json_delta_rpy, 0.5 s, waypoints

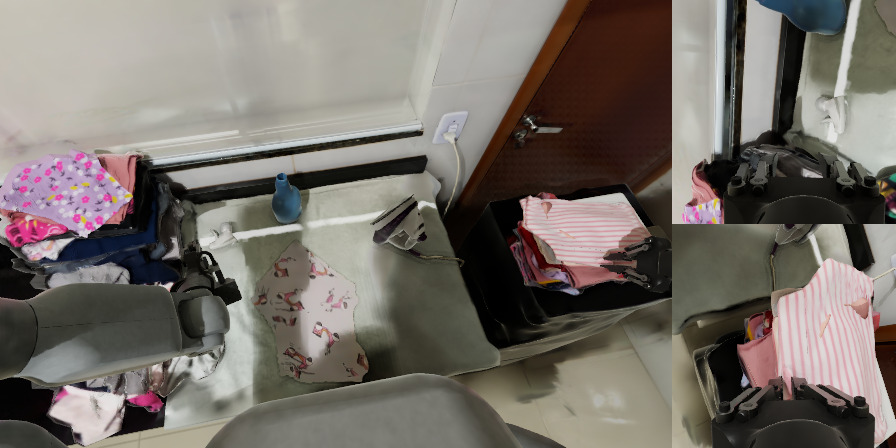R 276 -600 308, 42 4 -91, 88 -29 39, 11. L 492 216 217, 78 17 -60, -58 -12 -80, 48. Camera 104 -32 958, 47 -9 -88, -18 -98 0

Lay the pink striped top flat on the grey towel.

{"right": {"position": {"x": -0.3, "y": 1.1, "z": 39.3}, "rotation": {"roll": 0.7, "pitch": -1.5, "yaw": -0.2}, "grip": 0.00}, "left": {"position": {"x": -0.1, "y": 0.0, "z": 0.0}}}
